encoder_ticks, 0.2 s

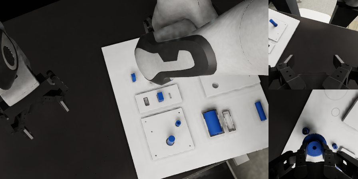R joints 2 16 3 -138 5 158 24, 510 -203 77, 7 5 -100, -93 -36 -8, 31. L joints -8 9 -3 -124 -12 106 115, 421 119 189, -46 -12 -88, -26 97 0, 85. Camera 168 33 1017, 28 -13 -95, -42 -91 0
2073,2227,2078,473,2104,3845,2323,31,1959,2147,2011,638,1912,3258,3353,85

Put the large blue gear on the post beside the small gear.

2084,2244,2070,489,2089,3830,2339,0,1959,2147,2011,638,1912,3258,3353,85
